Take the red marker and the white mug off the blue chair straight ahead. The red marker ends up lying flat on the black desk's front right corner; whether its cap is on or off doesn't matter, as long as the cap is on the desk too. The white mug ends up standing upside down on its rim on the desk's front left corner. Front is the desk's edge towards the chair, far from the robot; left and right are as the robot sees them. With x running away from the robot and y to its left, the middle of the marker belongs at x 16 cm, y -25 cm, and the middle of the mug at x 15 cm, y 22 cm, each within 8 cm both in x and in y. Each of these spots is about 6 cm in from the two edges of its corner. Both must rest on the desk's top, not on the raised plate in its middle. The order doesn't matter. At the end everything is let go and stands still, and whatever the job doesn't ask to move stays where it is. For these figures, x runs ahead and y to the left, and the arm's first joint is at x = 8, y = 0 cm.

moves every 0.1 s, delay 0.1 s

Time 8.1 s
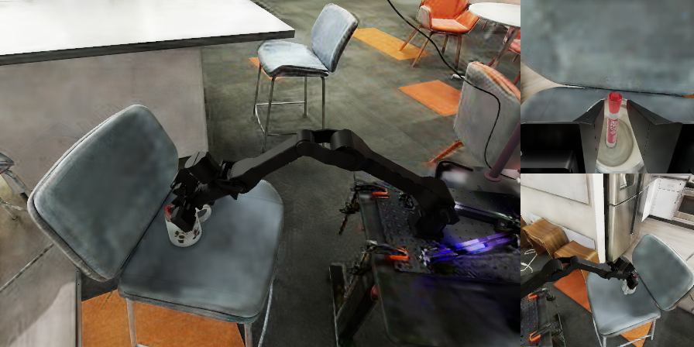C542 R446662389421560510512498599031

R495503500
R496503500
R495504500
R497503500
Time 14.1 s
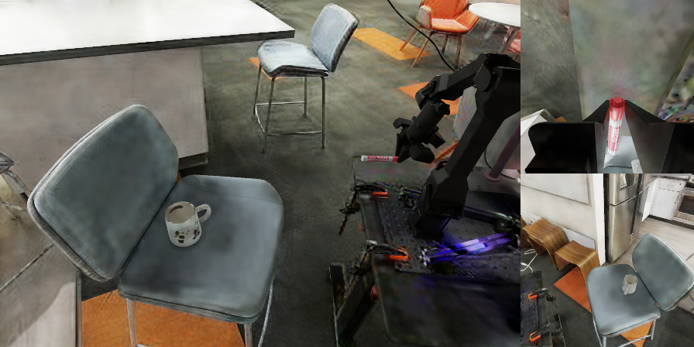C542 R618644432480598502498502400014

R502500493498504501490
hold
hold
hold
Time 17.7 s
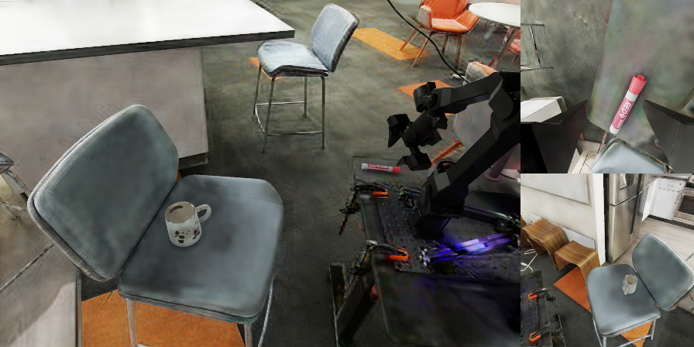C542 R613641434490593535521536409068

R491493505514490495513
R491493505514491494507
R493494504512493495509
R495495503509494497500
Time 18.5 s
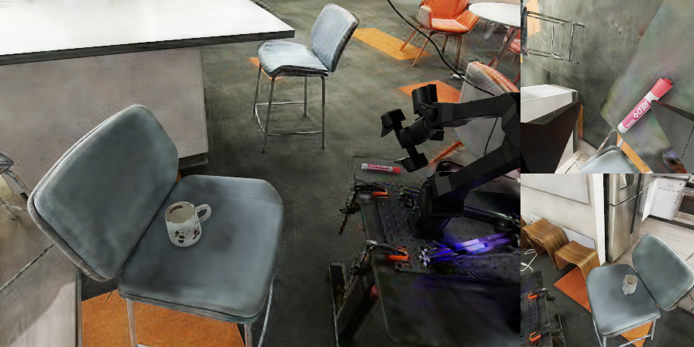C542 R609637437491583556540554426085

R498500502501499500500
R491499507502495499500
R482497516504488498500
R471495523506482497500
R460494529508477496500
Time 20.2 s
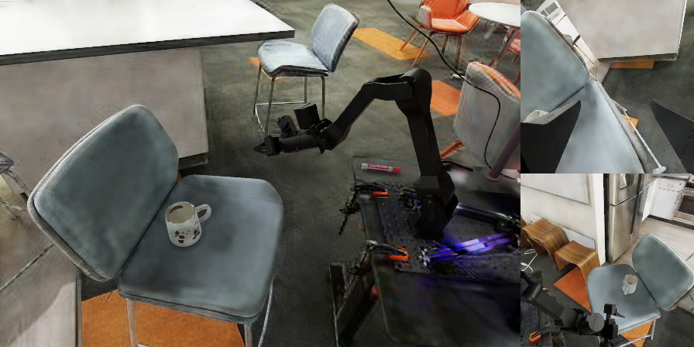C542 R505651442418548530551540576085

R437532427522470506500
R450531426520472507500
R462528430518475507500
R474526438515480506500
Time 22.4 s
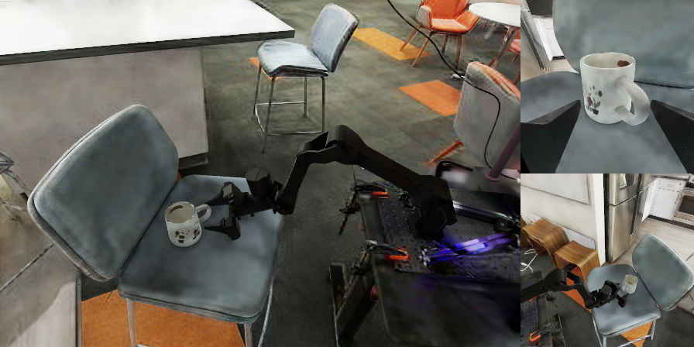C542 R468675392405529488488501599085

R495503494500499501500
R500501493500499501489
R503500492500499500489
R503500494
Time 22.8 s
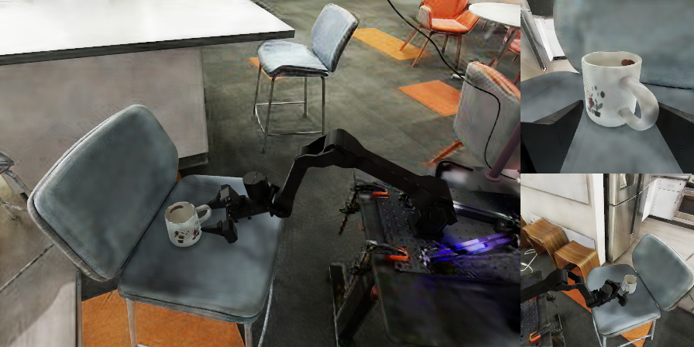C542 R466676390405528488487501599074

R503501492500499500494
R503500492500500500487
R503500492
R502500493500499500490
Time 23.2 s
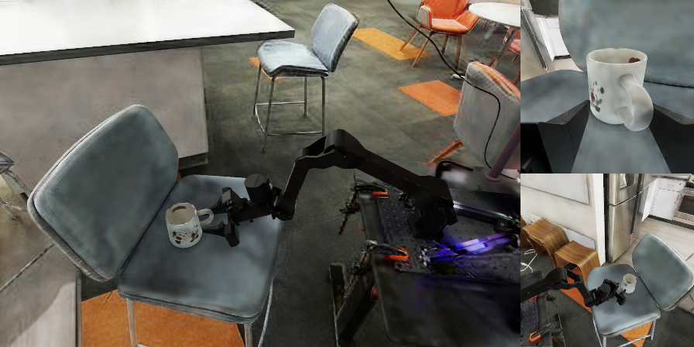C542 R468676387405529487487501599063

R502500494500499500487
R502500493
R501499494
R500499497
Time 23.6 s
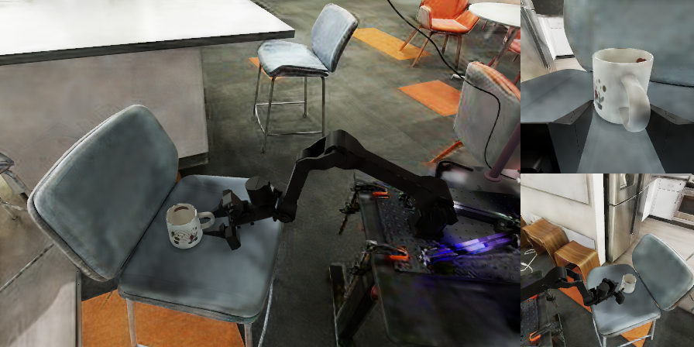C542 R468676385405529486486501599052

R501497495500498500492
R502493494500498501492
R501491497
R501490499
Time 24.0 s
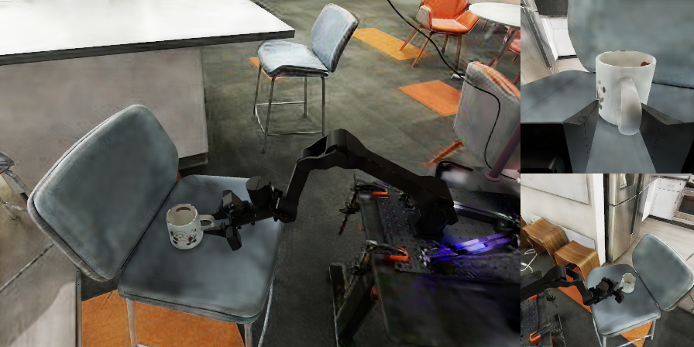C542 R469675383405528485484501599042

R500493501
R500497501
hold
hold
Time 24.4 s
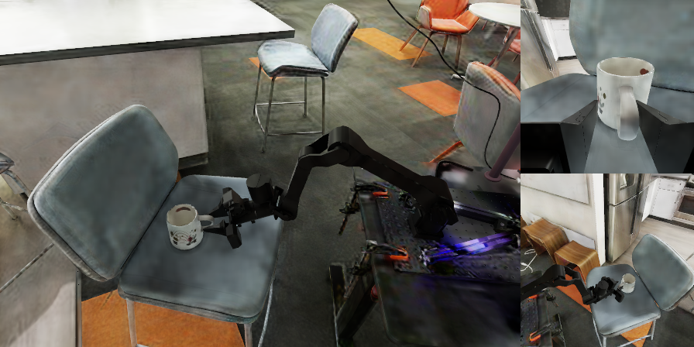C542 R469673383405528485484501599043

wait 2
R499499503500502499495
R497496507500504500495
R497496508500505500493
R496496508500505500500
R498498505500503499464
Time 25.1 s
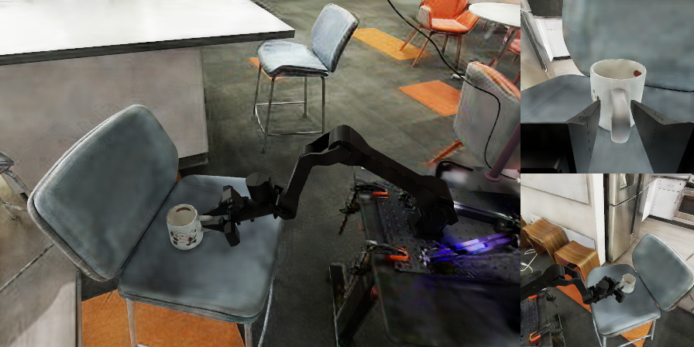C542 R468672386405528489489501599032

R499499502500501500471
R500500500500500500483
R500500500500500500487
R500500501500500500487
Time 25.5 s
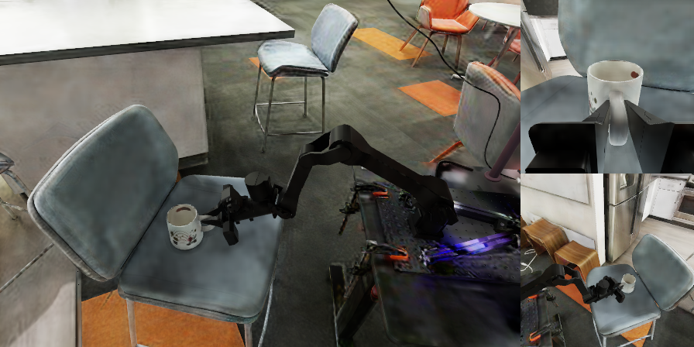C542 R468671386405529491491501600014

R499499500500500500487
R500493500
R501487500
R502489500
R501487501
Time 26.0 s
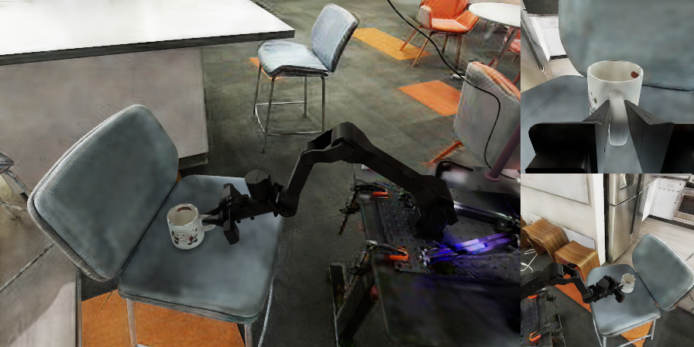C542 R468670386405531491491501600014

R501484501500500500490
R501483500500500499490
R501482500500500498490
R501483500
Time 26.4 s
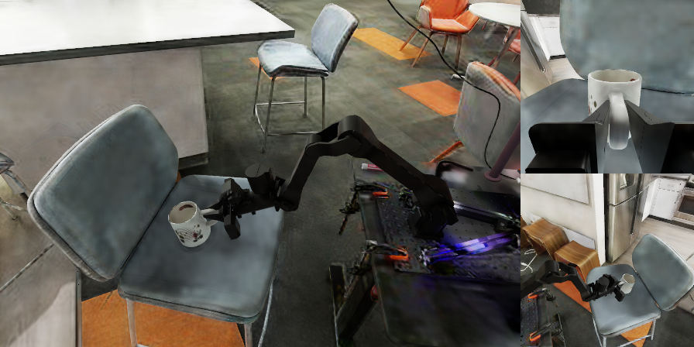C542 R469665387406532491491502600014

R501487500
R502488500499500497490
R502484500499500494490
R501482500499500493490
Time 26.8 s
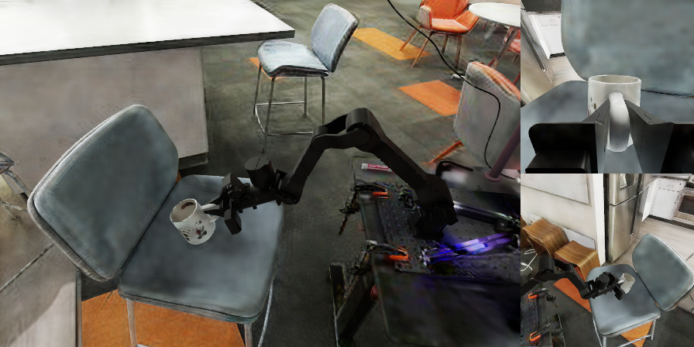C542 R470660387407536491491503600014

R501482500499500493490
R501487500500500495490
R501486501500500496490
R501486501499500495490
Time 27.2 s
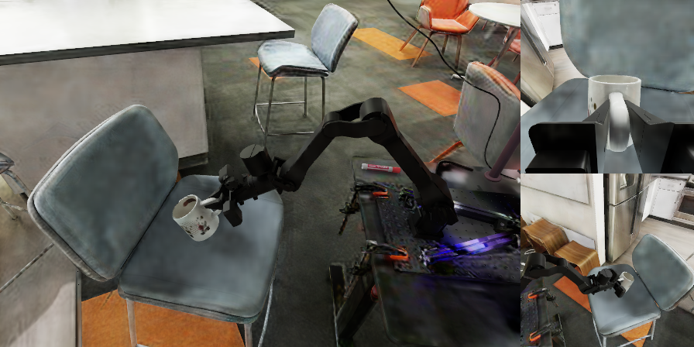C542 R471655387411544490492505600012

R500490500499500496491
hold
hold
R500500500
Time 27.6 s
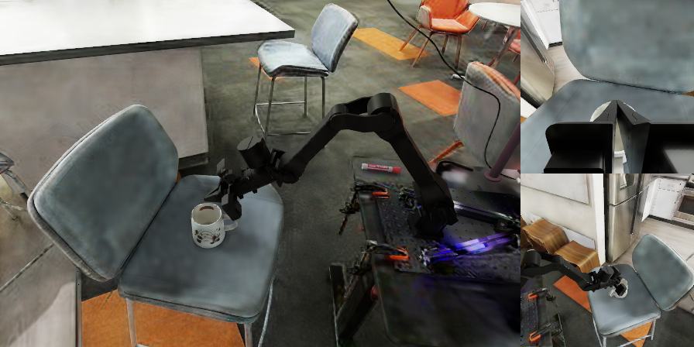C542 R471651387413548490492506599000

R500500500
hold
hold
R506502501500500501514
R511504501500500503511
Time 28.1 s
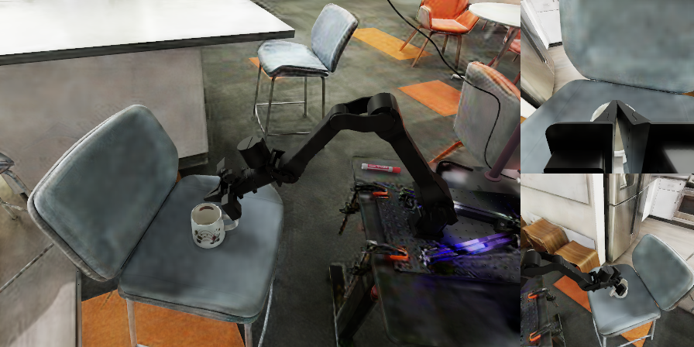C542 R471651387413547490492506599000

R510504501500500503510
R510504501500500503522
R512504501501500504528
R515505500501500504514
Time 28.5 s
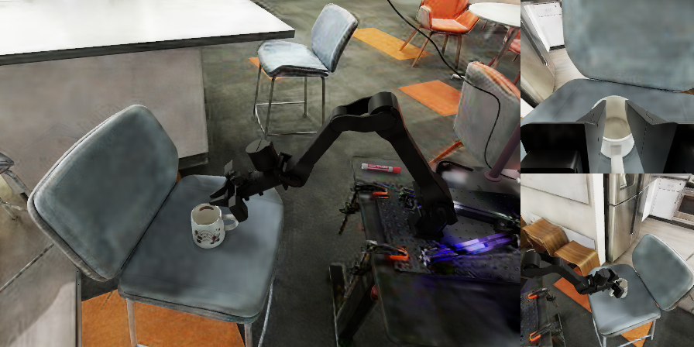C542 R475652388411544490492505600031

R515505501501500504500
R514505502500500504500
R511504501500500503500
R511505501500500503529
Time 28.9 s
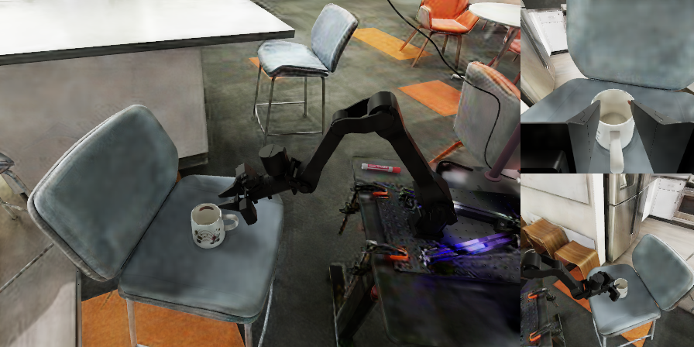C542 R480653388408539491491504600036

R512506501501500503529
R513507500501499503516
R514507501501500503500
R514507501501500504500
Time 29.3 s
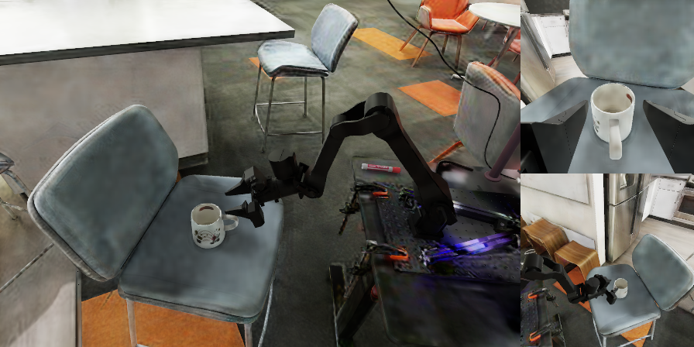C542 R485656388406534491491503600065

R513507501500500504500
R512507501
R508508500500500501506
R505509500500500501506
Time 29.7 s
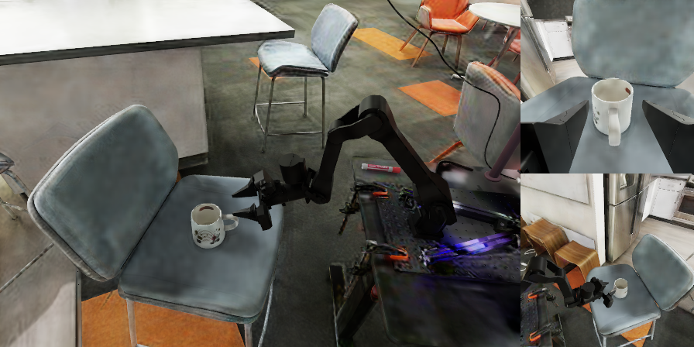C542 R490658389405530491491502600066

R504509500
R504509501
R503508500
R503508499
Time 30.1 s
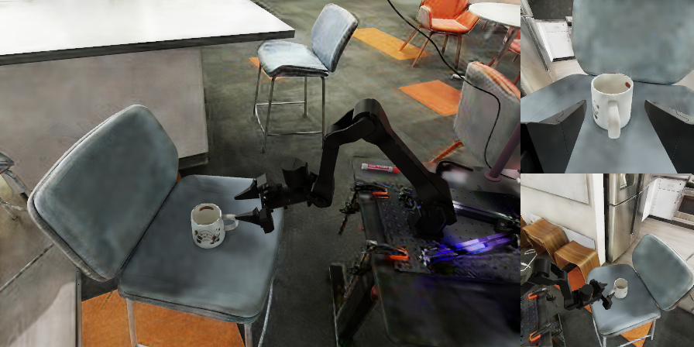C542 R491661389405529491491502600070

R503507500
R502506500501500500500
R502505500
R502505500
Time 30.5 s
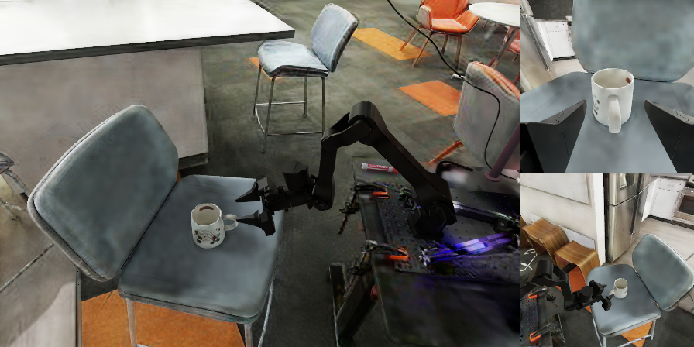C542 R492663389405529491491501600070

R502506501
R502504500
R501504500
R501505501
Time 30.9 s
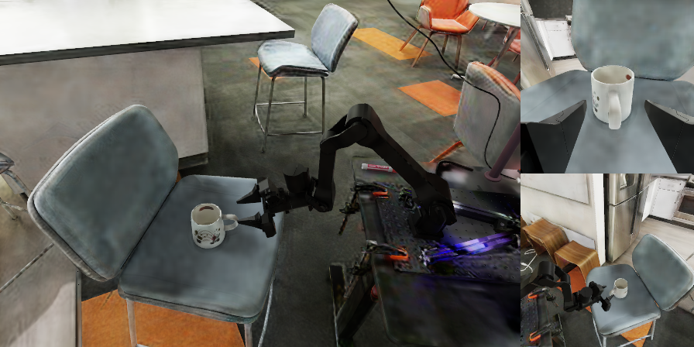C542 R493665389405529491491501600070

R501506500
R501505500
R501505500
R501506500
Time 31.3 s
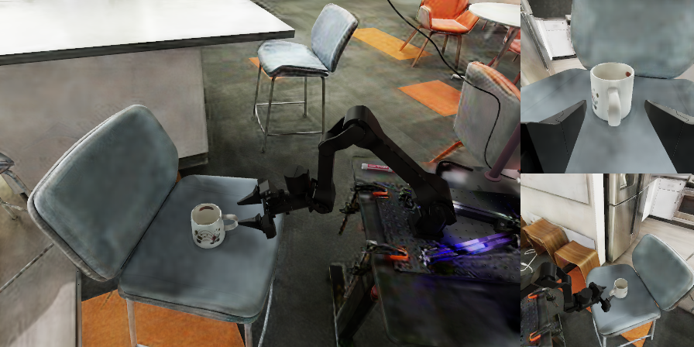C542 R493666389405529491491501600070

R500504500
hold
hold
hold
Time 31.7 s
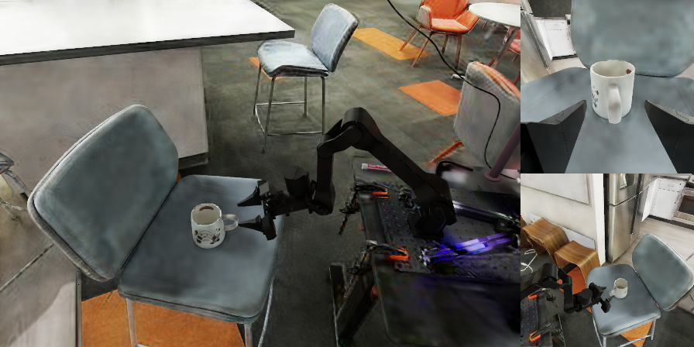C542 R493668389405529491491501600070

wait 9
R494502500500500501485
R489504498499500501485
R491503499
R492502500500500501490
R491503499500500500483
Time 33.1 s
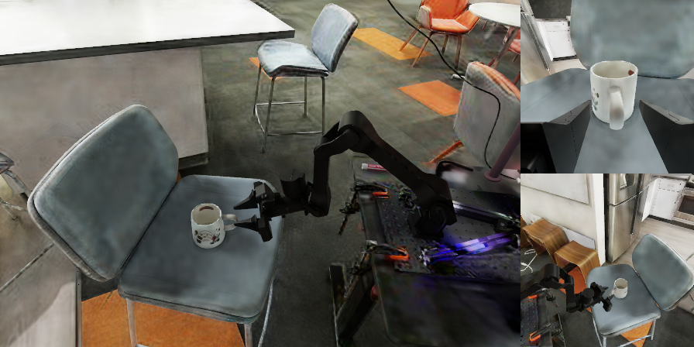C542 R490669389404528490490501600050

R490504499
R492502499
R494503499500501500491
R493502500500501501494
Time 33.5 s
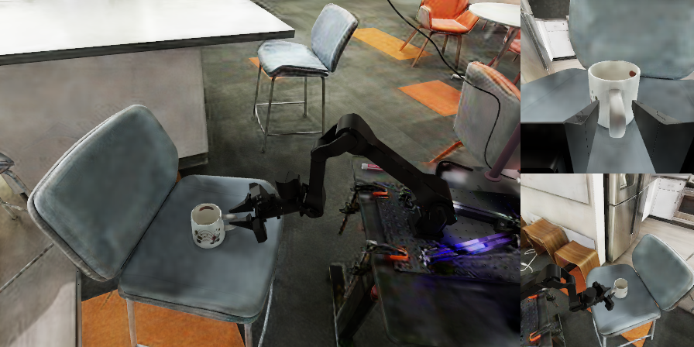C542 R487670388404528490490501600037

R495502500
R497501500
R497501500
R498502500500500499467
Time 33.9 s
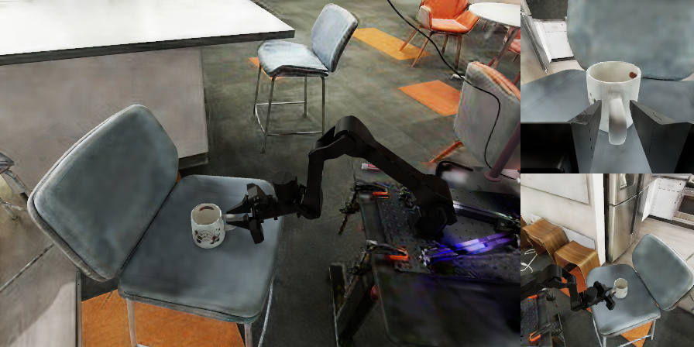C542 R485671388404527491491501600033

R499501500500500499467
R500500500500500500482
R500499500500500500487
R500501501500500500487
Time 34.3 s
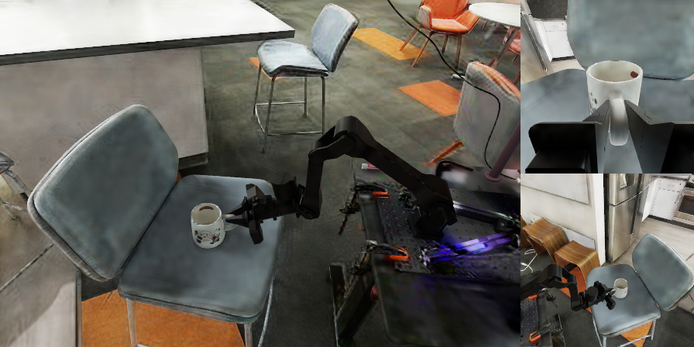C542 R484671388404528491491501600014

R500501501500500500487
R501494500
R501487500
R501490500
R500488501
R500486501
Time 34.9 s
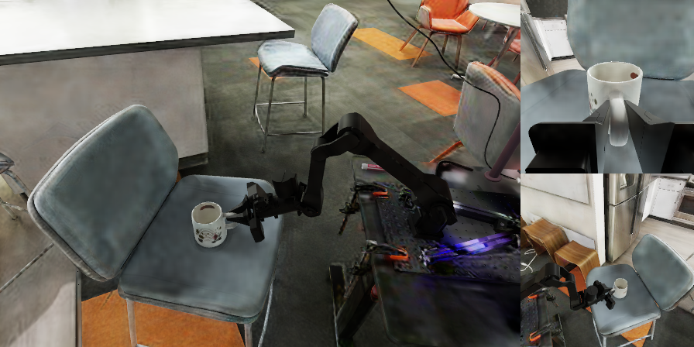C542 R485669388405529491491502600014

R500488500
R499494500
R499497501
R499497501
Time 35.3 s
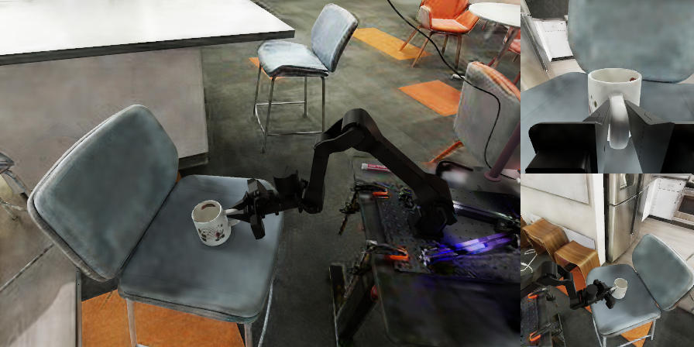C542 R485666388405529491491502600014

R498497501
R499498500
R499498500
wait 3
R497498500500500496490
R495495500501500492490
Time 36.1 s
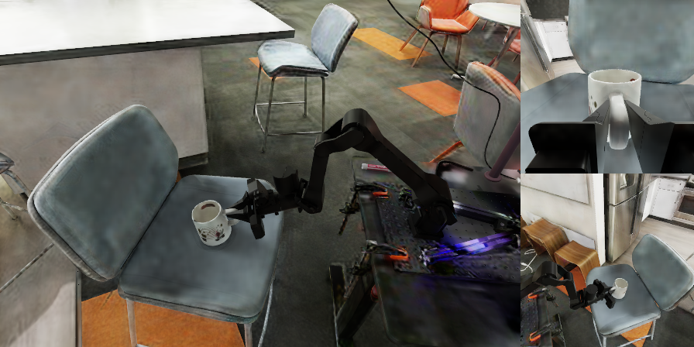C542 R485666388405528491491502600014

R492493500501500488490
R492492499501500486490
R491492499502500485490
R492493500502500484490
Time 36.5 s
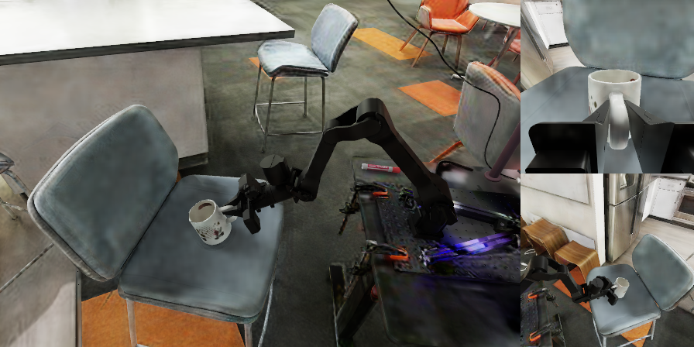C542 R482663388411544491491502600014

R492494500502501484490
R493494500501501484490
R494494500501500484490
R494494500501500484490
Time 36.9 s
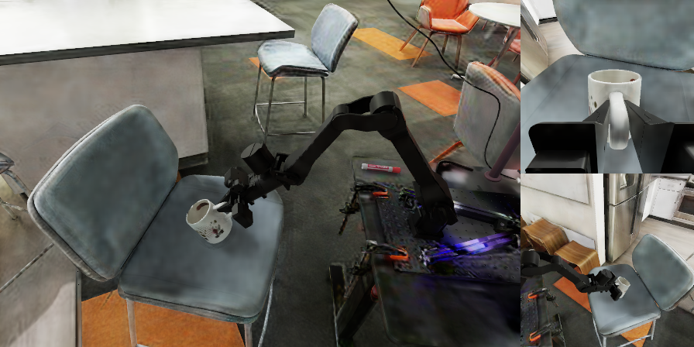C542 R479660388423563492492502600014

R494494499501500485490
R494494500501500485490
R495494500502500484490
R496493500502500484490
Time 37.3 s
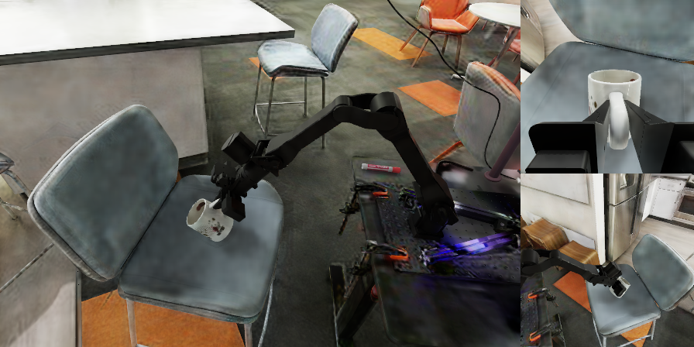C542 R477657388438578493492502600014

R497490500501500485490
R498488500501500486490
R499491500501500490490
R501490501501500493490
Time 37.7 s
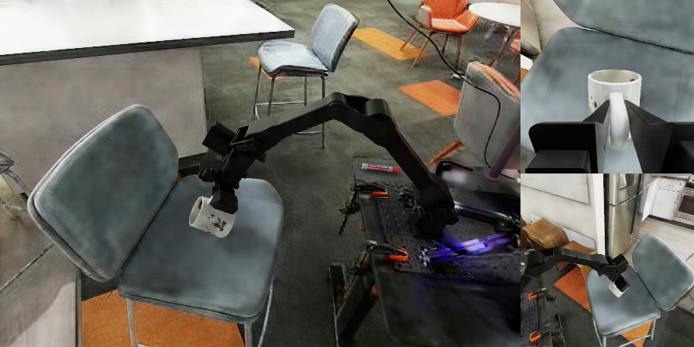C542 R476653388454589495492502600014

R502489499501500494490
R501490499500500495490
R500495500
hold
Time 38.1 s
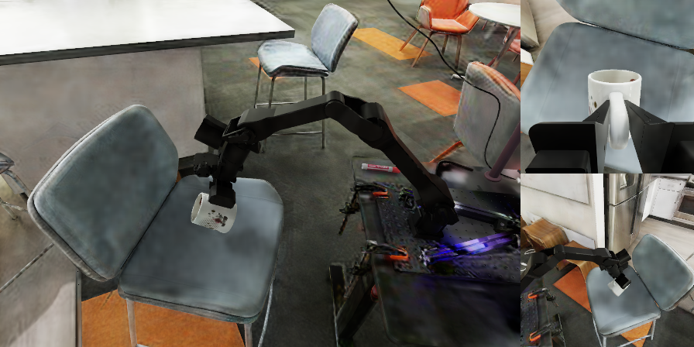C542 R476649387461592495492502600014

hold
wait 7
R501497495500499500490
R504492481500497500490
R508484461500494500490
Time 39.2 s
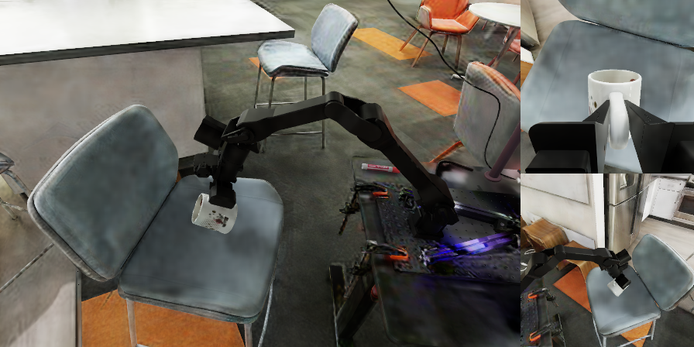C542 R476649386462592495491502600014

R514474441500490500490
R524467427500488500490
R536465417500485499490
R549462411500483499490
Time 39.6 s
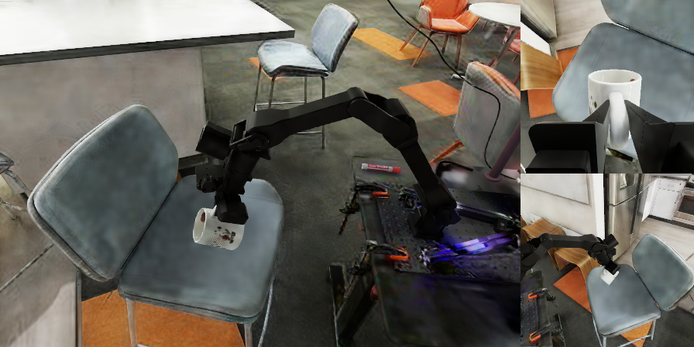C542 R481640367463592490479502598014

R563463410500482499490
R576464415501481500490
R588468424501480500490
R595473437500479500490
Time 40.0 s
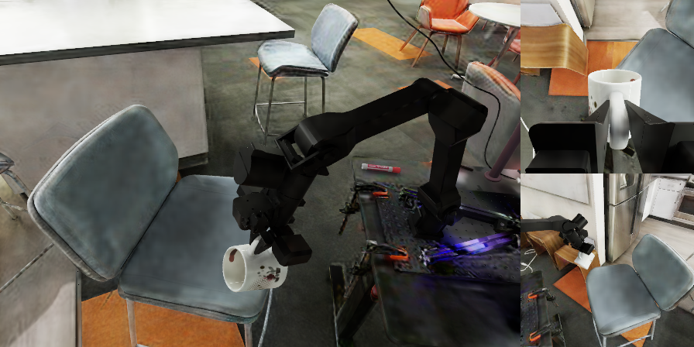C542 R505624331467592482456502590014

R599480451500480499490
R599484466500480499490
R597491479501480499490
R589496492501482500490
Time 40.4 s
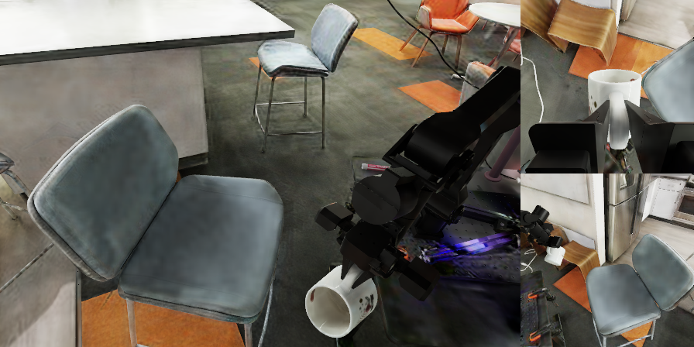C542 R549613309475593472429502570014

R579501501501483500490
R567505508500485500490
R555507510500487500490
R542507511500489500490
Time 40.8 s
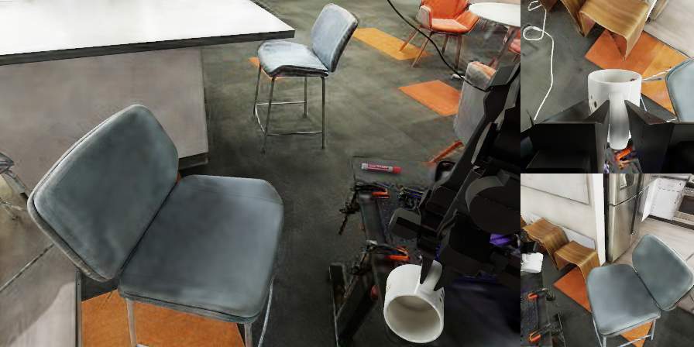C542 R579613309482593467415502552014

R529505509500492500490
R516504507501496500490
R506502503
hold
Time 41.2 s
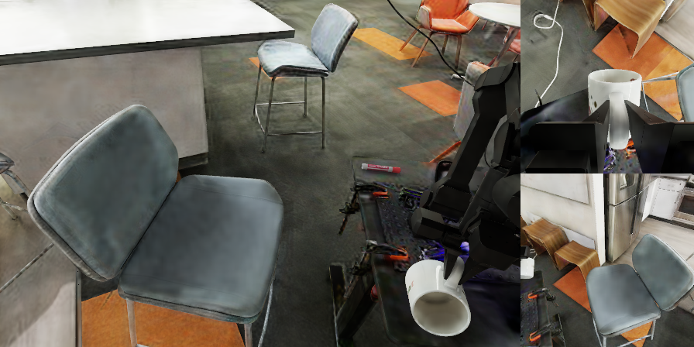C542 R589614312485593465410502544014

hold
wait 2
R499506498503499499490
R499511496506499497490
R499510497505500497490
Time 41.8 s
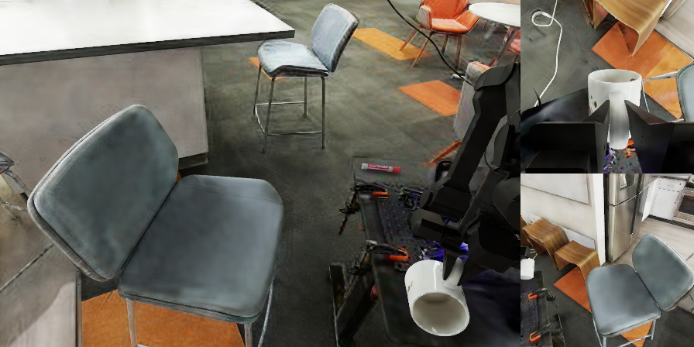C542 R589616312486594468410501544014

R499510497506500497490
R498511495508499496490
R497514495510499495490
R498509496507500497490
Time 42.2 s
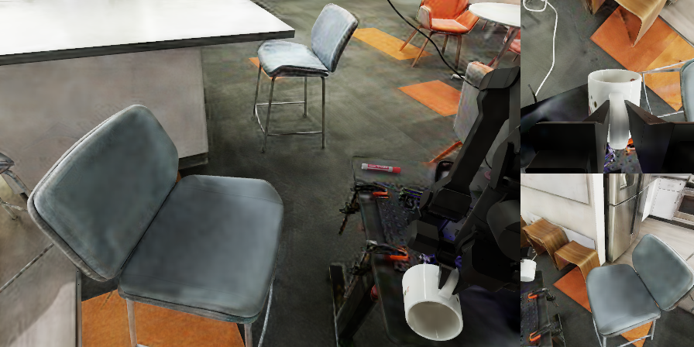C542 R588620311490597478410501544014

R498509495509500496490
R496510493513500494490
R498507495510500495490
R498507495510500495490
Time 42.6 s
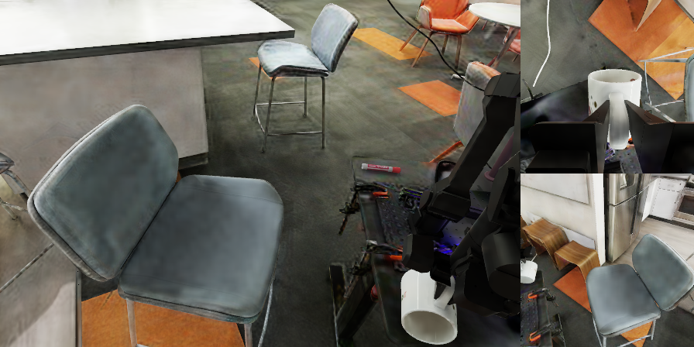C542 R587624308497600491410501543014

R497510495513500494490
R497509495511500495490
R498508497508500496490
R500506498505500498490
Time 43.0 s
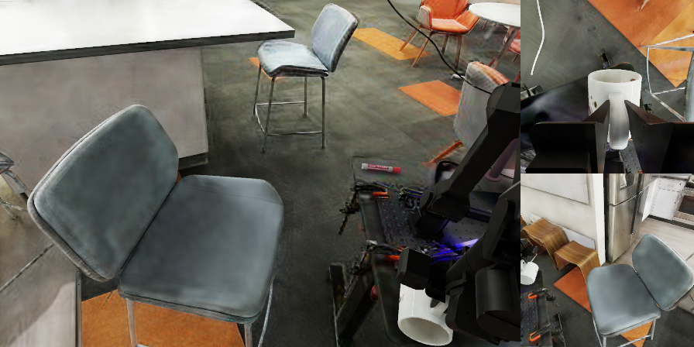C542 R586627306503600504410501544014

R500504500
R500501500501500500514
R500501500500500500514
R500501501500500500513
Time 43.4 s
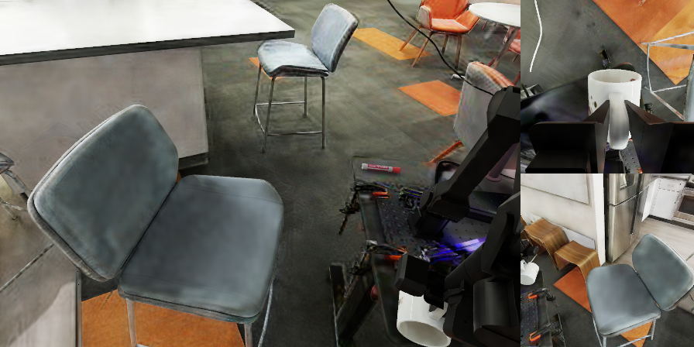C542 R586628305505600508410501543022

hold
hold
hold
hold
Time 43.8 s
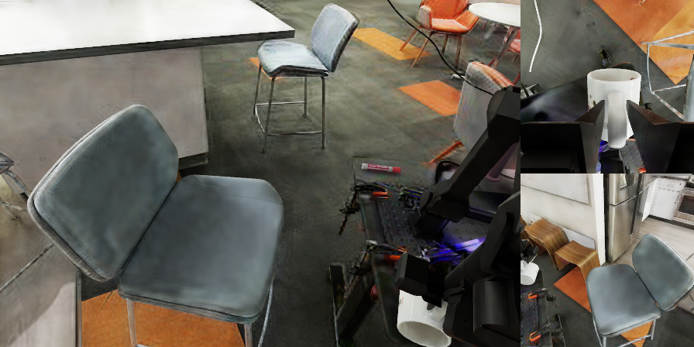C542 R586628306505600508410501543026

hold
R500500500496500502500
R500500501492500504500
R500500502487500506500
R501499503483500508500
R501499503481500509500
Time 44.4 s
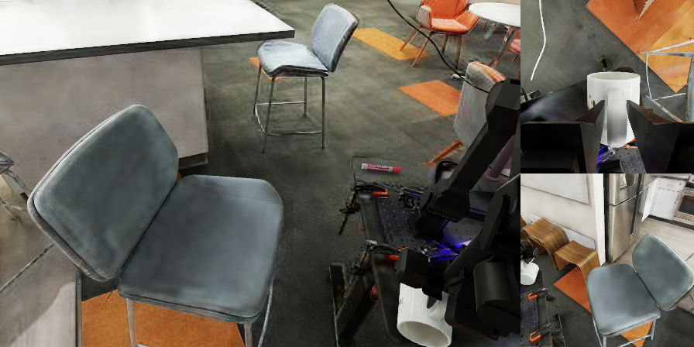C542 R586629307499600495410501543026

R501499503481500510500
R501499503482500509500
R501499503482500509500
R501500503481500509500
